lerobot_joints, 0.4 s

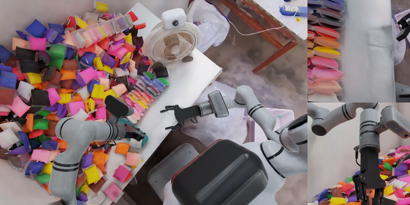R joints -11 114 -92 -66 -64 -84 59, 246 -71 135, 37 93 -3, 93 -37 0, 64. L joints -53 -96 110 81 99 93 -161, 272 43 118, -21 -39 -90, -91 -26 32, 28. Camera 180 42 849, 21 -16 -97, -61 -79 0
{"right_j1.pos": -11.3, "right_j2.pos": 113.8, "right_j3.pos": -92.3, "right_j4.pos": -66.5, "right_j5.pos": -64.0, "right_j6.pos": -83.9, "right_j7.pos": 58.6, "right_grip.pos": 100, "left_j1.pos": -52.6, "left_j2.pos": -95.7, "left_j3.pos": 110.2, "left_j4.pos": 81.2, "left_j5.pos": 98.9, "left_j6.pos": 92.7, "left_j7.pos": -161.0, "left_grip.pos": 43}

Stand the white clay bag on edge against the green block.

{"right_j1.pos": -11.3, "right_j2.pos": 113.8, "right_j3.pos": -92.3, "right_j4.pos": -66.5, "right_j5.pos": -64.0, "right_j6.pos": -83.9, "right_j7.pos": 58.6, "right_grip.pos": 100, "left_j1.pos": -54.7, "left_j2.pos": -94.2, "left_j3.pos": 112.9, "left_j4.pos": 88.9, "left_j5.pos": 102.0, "left_j6.pos": 97.0, "left_j7.pos": -175.3, "left_grip.pos": 100}
